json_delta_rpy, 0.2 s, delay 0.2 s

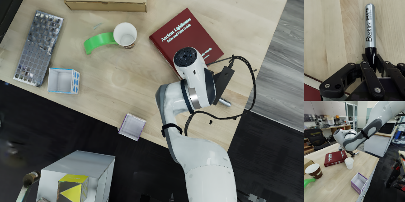R 672 117 20, -14 -42 -90, -95 31 0, 22. Camera 552 320 1026, 4 1 -100, 21 -98 0

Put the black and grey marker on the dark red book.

{"arm": {"position": {"x": 0.5, "y": 0.3, "z": -1.4}, "rotation": {"roll": 0.2, "pitch": 0.1, "yaw": 0.0}, "grip": 0.45}}
